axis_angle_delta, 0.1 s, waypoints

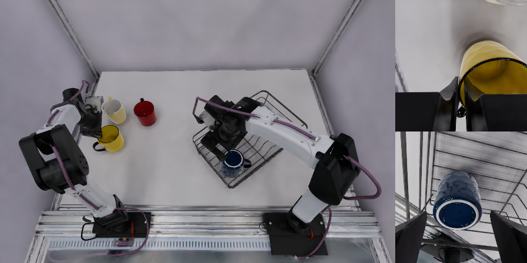R 229 -73 143, 14 17 -98, 78 -63 0, 86. L 333 444 74, 35 4 -94, 1 -100 -4, 6. Camera -113 13 858, 50 3 -86, 1 -100 -3

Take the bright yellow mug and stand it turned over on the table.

right position: 0.0 0.0 0.1; rotation: 0.34 0.16 -0.93 0.7
left position: -0.6 -0.2 -0.3; rotation: -0.53 0.82 0.22 1.7; gripper: 0.0
